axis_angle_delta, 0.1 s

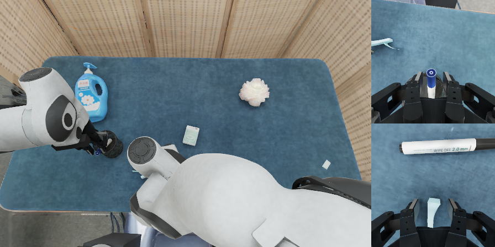R 322 83 25, 0 0 -100, -92 -40 0, 46. L 375 290 123, -27 -11 -96, -19 98 -6, 34. Camera 201 -21 832, 37 1 -93, 5 -100 1

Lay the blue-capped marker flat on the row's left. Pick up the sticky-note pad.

right position: -0.1 -0.1 0.1; gripper: 4.6
left position: -0.3 -0.2 0.3; rotation: -0.76 0.40 0.52 0.4; gripper: 3.4
